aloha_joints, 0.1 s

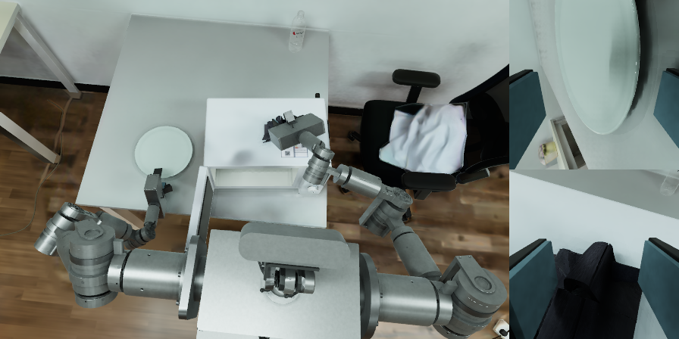R joints 151 -101 17 74 17 -67 -128, 542 -1 71, 67 38 -63, 49 -87 0, 51. L joints 50 47 39 -86 38 76 -59, 387 453 -196, 86 16 -49, -48 -8 -87, 66. Camera -37 54 1063, 37 2 -93, 10 -100 2
[0.867, 0.820, 0.676, -1.507, 0.655, 1.326, -1.022, 0.80, 2.631, -1.771, 0.290, 1.288, 0.299, -1.177, -2.236, 0.62]

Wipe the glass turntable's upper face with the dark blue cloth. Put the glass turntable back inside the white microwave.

[0.845, 0.842, 0.678, -1.444, 0.633, 1.267, -1.044, 0.77, 2.611, -1.781, 0.269, 1.229, 0.288, -1.127, -2.236, 0.56]
